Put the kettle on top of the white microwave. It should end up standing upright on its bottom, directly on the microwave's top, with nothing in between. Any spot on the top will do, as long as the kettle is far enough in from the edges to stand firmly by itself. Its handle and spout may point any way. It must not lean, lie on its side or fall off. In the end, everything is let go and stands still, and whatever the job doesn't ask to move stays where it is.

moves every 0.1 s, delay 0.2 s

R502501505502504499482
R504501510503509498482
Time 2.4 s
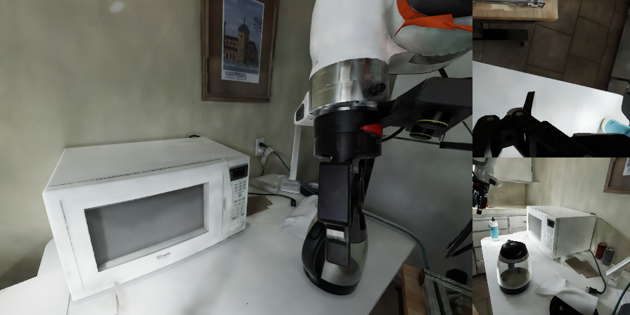C517 R534545298501593464438472427087e646452289

R507502519506516497485
R509502527509521497495
R512502532511524497500
R514501532512525497500
R515502532513526496500
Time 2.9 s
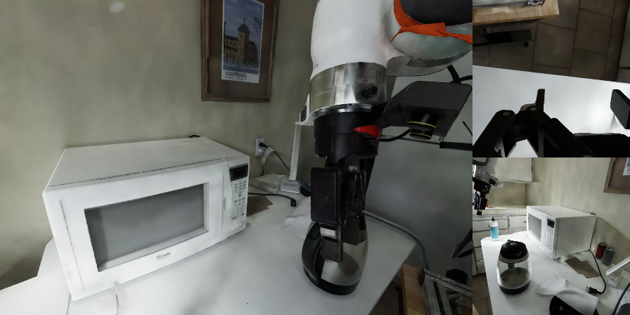C517 R535546303499594467425478438071e647453287

R515502533513526496500
R514503533513526496500
R514503533513526496500
R514504533513526496500
R514504533513526496500
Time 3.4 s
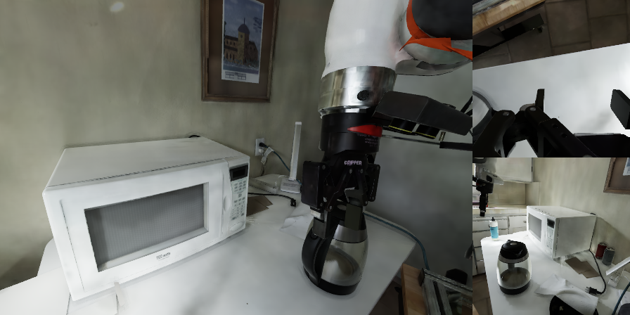C517 R540547314497598480407490465071e649456279

R514504533513526496500
R515504534513526496500
R515504534513526496500
R515505534513526496500
R514505533513526495500
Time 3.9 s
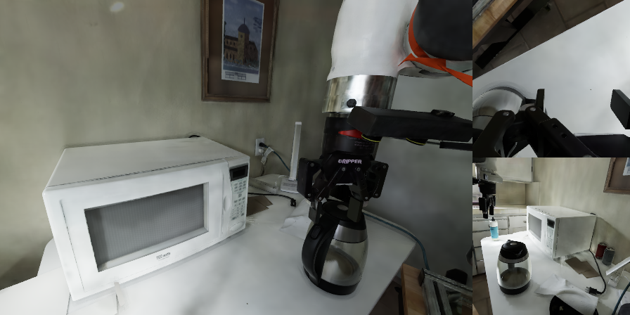C517 R543549324498600492400498492071e648458272

R514505533513526495500
R514506533513526495500
R514506533513525495500
R514507533513525495500
R513507532513525495500
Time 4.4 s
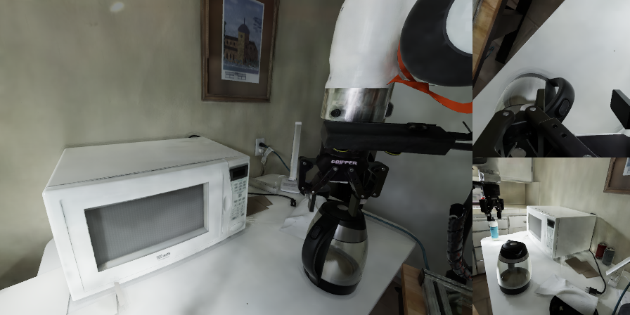C517 R548552334504600504403503524071e643459266

R513508532512526495500
R512509531512526495500
R508507524509518496500
R507508522508516496500
R506508520507515497500
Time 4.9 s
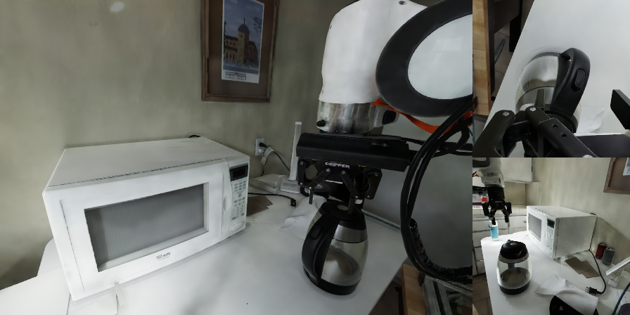C517 R552555344513598514416503554071e635459262

R505507520507515497500
R504505516506511497500
R503504514505510497500
R502504513505509498500
R501503513505509498500
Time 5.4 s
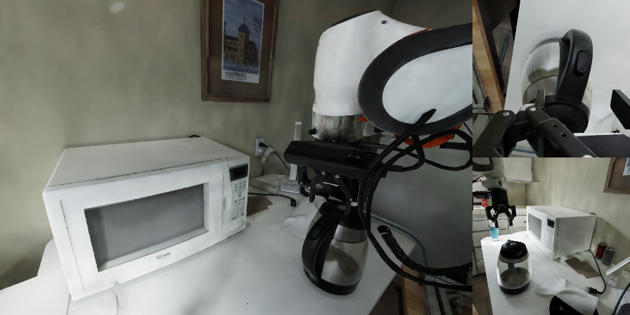C517 R555558348518597517425502566071e630459261

R501503514505509497500
R501503514505509497500
R500503513504508497500
R498501510503506498500
R497499508502503499500
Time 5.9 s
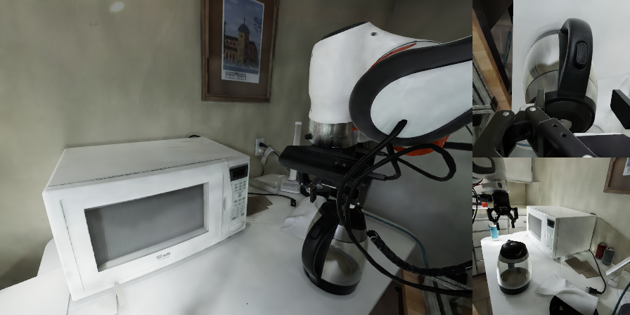C517 R556560351522596519433501574071e626459261

R496498507
R497497506
R497497506
R497497506
R497498505
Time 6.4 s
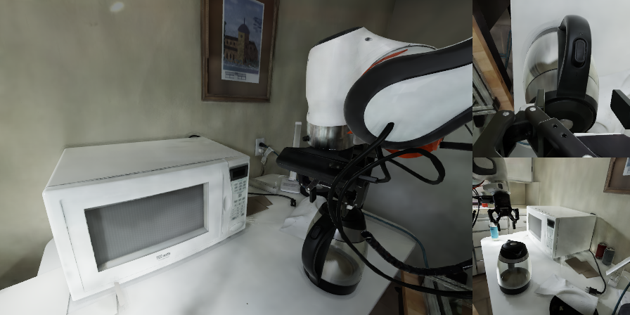C517 R556560352522595520434500575071e625458262

R498499503
hold
hold
hold
hold
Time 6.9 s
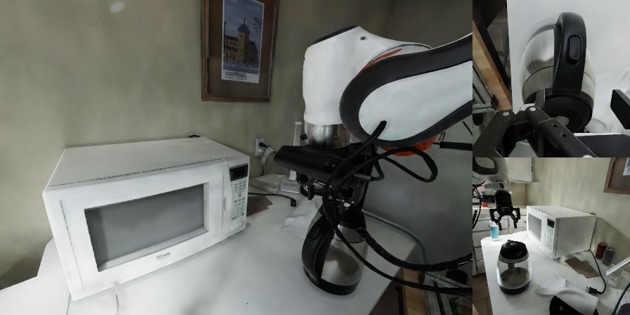C517 R555560353523595520434500575071e623458262

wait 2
R505514501500503500500
R509528503500505500500
R512539505500506500500
R512536504499505500500
R511534503499505500500
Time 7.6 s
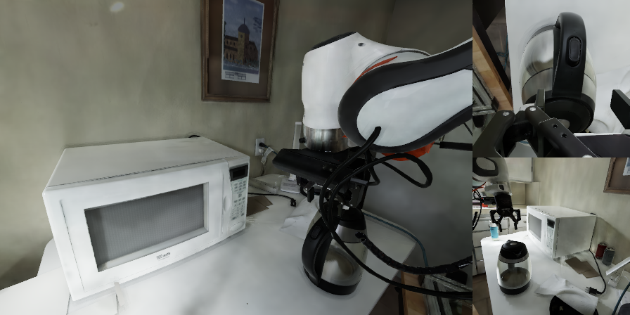C517 R557566354524595520437499578071e621457264

R509529503499505500500
R508526503500504500500
R508523503500504500500
R508519502500503500500
R507516502
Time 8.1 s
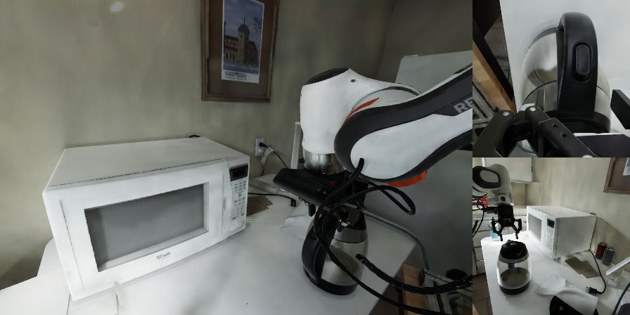C517 R559575355525595518441500581071e617455268

R507514502500502500500
R506513502
R507513502500502500500
R507513502
R506510501
